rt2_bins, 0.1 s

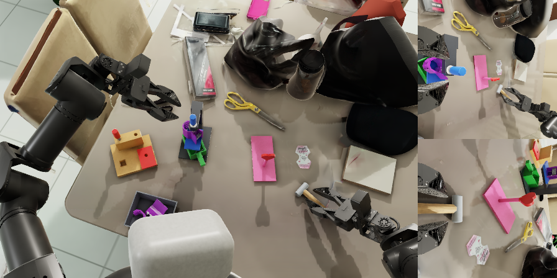R 381 -381 23, 54 62 -57, 76 -65 0, 39. L 539 69 255, -5 -76 -64, -100 7 0, 36. Camera 32 -48 1164, 42 2 -91, 7 -100 1

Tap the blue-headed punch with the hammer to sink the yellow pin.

0 128 128 126 128 128 128 159 128 128 128 128 128 128 156
